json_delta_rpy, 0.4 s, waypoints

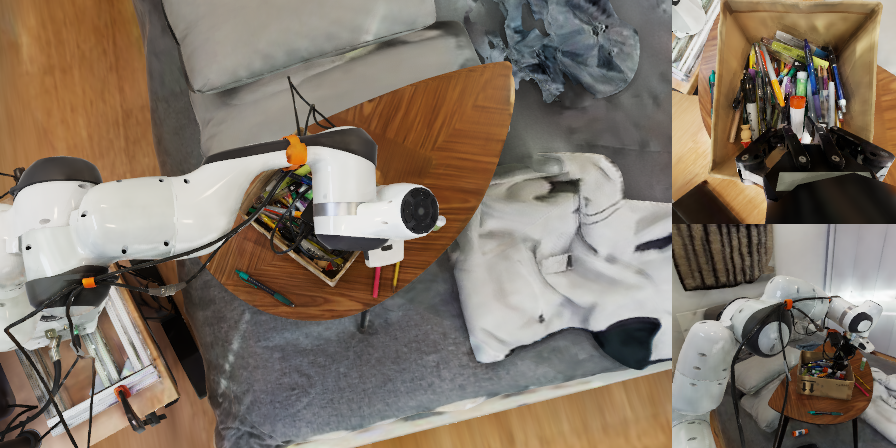R 574 -170 62, -22 30 -93, 87 49 -5, 25. Camera 455 -373 1290, 8 16 -98, 88 -48 0

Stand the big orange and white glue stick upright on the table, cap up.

{"arm": {"position": {"x": -17.7, "y": 23.7, "z": 61.7}, "rotation": {"roll": -0.8, "pitch": -2.7, "yaw": 0.9}, "grip": 0.01}}
